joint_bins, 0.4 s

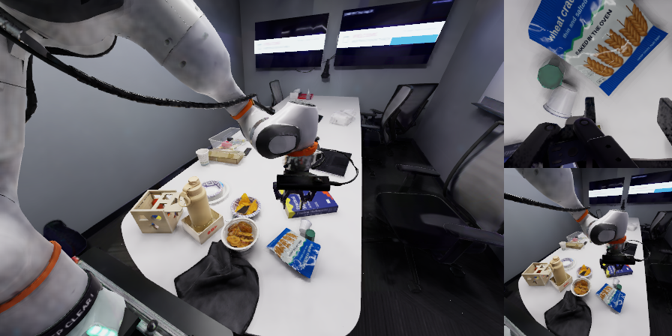R joints -8 27 -26 -118 19 142 -66, 488 -334 204, -1 0 -100, -30 95 0, 52. Camera 32 -413 641, 76 38 -52, 42 -91 -5

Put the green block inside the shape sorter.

115 155 133 153 140 127 137 152
